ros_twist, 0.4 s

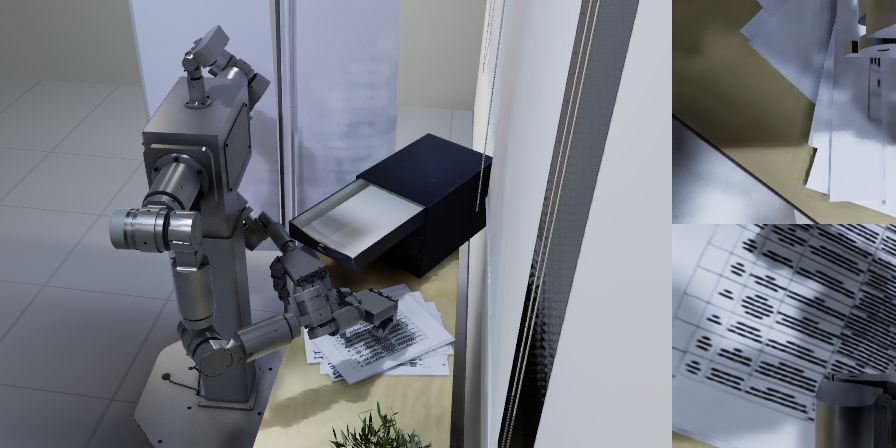R 414 -136 61, -26 3 -97, -86 -46 22, 96, tips -59 -42 149, -90 -150 147, -67 -172 144, -6 -90 64. L 245 -14 26, -10 -5 -99, 88 -47 -7, 94, tips -60 62 142, -80 167 130, -58 194 128, -11 105 32. Camera 491 -1561 1374, -8 82 -56, 99 10 0

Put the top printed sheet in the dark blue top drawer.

right_twist: {linear: {x: 0.051, y: 0.030, z: -0.003}, angular: {x: 0.00, y: 0.00, z: 0.00}}
right_gripper: {position: 0.096}
right_thumb: {thumb_x: 0.000, thumb_y: 0.000, thumb_z: 0.000}
right_index: {index_x: 0.000, index_y: 0.000, index_z: 0.000}
right_middle: {middle_x: 0.000, middle_y: 0.000, middle_z: 0.000}
right_ring: {ring_x: 0.000, ring_y: 0.000, ring_z: 0.000}
left_twist: {linear: {x: 0.000, y: 0.000, z: 0.000}, angular: {x: 0.00, y: 0.00, z: 0.00}}
left_gripper: {position: 0.096}
left_thumb: {thumb_x: 0.000, thumb_y: 0.000, thumb_z: 0.000}
left_index: {index_x: 0.000, index_y: 0.000, index_z: 0.000}
left_middle: {middle_x: 0.000, middle_y: 0.000, middle_z: 0.000}
left_ring: {ring_x: 0.000, ring_y: 0.000, ring_z: 0.000}
